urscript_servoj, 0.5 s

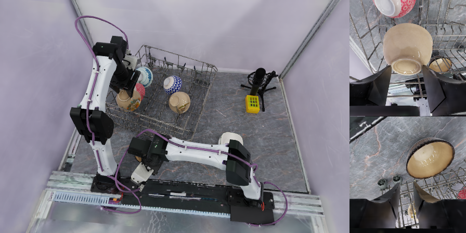R joints 79 119 105 -64 4 -75, 121 122 109, 10 18 -98, 42 88 21, 26. L joints -3 110 124 -90 3 14, 359 287 238, 22 -6 -97, -29 -96 0, 60. Camera -161 27 940, 51 4 -86, 9 -100 1
servoj([1.3862, 2.0852, 1.8293, -1.1202, 0.0711, -1.3069]) # right
rq_move(177) # right
servoj([-0.0482, 1.9238, 2.1569, -1.5757, 0.0515, 0.2364]) # left
rq_move(77) # left

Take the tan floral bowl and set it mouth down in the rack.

servoj([1.3919, 2.1025, 1.7053, -0.9435, 0.0759, -1.3064]) # right
servoj([-0.0680, 1.8337, 1.8537, -1.4135, -0.0062, 0.2173]) # left
rq_move(198) # left
